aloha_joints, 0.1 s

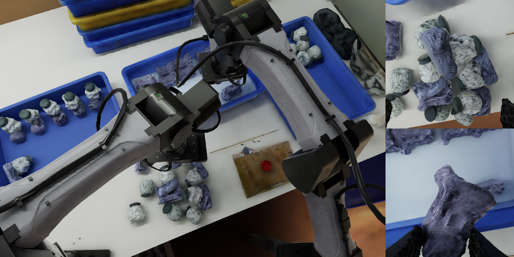R joints 29 137 145 -83 3 18, 445 -67 153, 23 7 -97, 19 -98 -2, 42. L joints -48 110 100 -80 0 -52, 243 41 138, 0 1 -100, 6 -100 -1, 93. Camera 103 2 702, 35 -1 -94, -2 -100 0
[-0.840, 1.928, 1.742, -1.388, 0.003, -0.908, 0.99, 0.514, 2.395, 2.524, -1.457, 0.057, 0.314, 0.45]

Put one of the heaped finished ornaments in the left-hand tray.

[-0.832, 1.934, 1.716, -1.356, 0.001, -0.644, 1.00, 0.514, 2.395, 2.524, -1.457, 0.057, 0.314, 0.39]
